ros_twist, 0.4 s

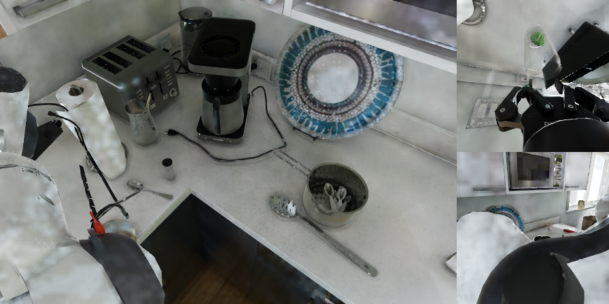R 451 612 231, -3 60 -80, -99 7 9, 62. Camera 119 -63 823, 62 12 -78, 18 -98 0

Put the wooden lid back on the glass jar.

twist: {linear: {x: -0.026, y: -0.121, z: 0.009}, angular: {x: 0.14, y: 0.38, z: -0.22}}
gripper: {position: 0.061}
